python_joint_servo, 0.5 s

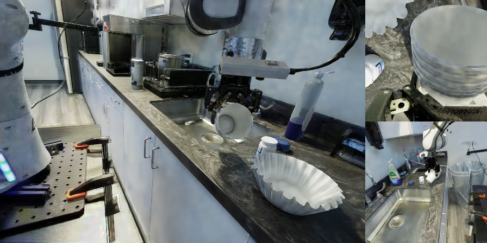R joints 37 13 -51 -131 13 140 -88, 519 -133 112, 2 -3 -100, -90 44 -3, 79. Camera 194 -481 300, 43 81 -40, 90 -42 11
arm.servo_j([0.641, 0.226, -0.887, -2.282, 0.231, 2.443, -1.536])
arm.gripper.move(0.079)

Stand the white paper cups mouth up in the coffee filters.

arm.servo_j([0.778, 0.326, -0.988, -2.128, -0.208, 2.244, -1.282])
